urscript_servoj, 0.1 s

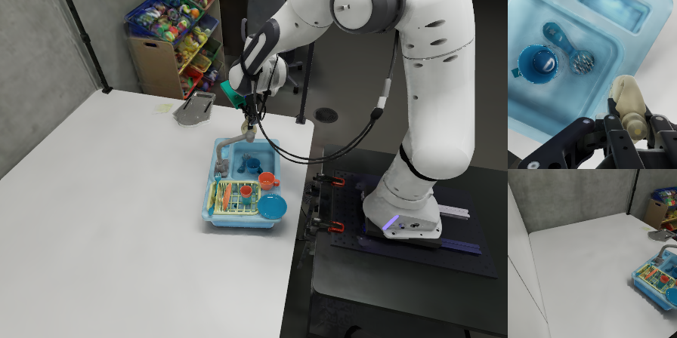R joints -14 28 -15 -123 26 151 93, 507 -278 182, 9 5 -99, 62 -79 2, 23. Camera 300 543 908, 14 -63 -76, -98 -22 0
servoj([-0.2385, 0.4930, -0.2640, -2.1489, 0.4463, 2.6381, 1.6228])
rq_move(189)

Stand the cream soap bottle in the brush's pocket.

servoj([-0.2130, 0.5462, -0.2342, -2.0420, 0.3583, 2.5557, 1.5421])
rq_move(255)
